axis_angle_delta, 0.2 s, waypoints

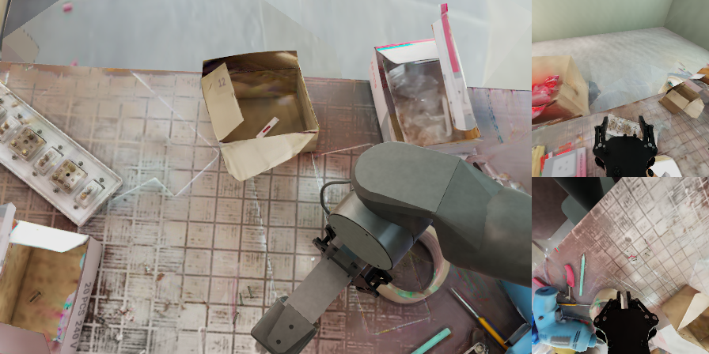R 330 -96 71, -2 3 -100, 63 78 1, 12. L 471 333 212, 80 -23 -56, -26 -96 2, 70. Camera 149 -22 949, 31 3 -95, 9 -100 0

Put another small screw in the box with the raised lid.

right position: -1.1 2.3 -0.8; rotation: -0.18 0.19 -0.96 1.3; gripper: 1.1
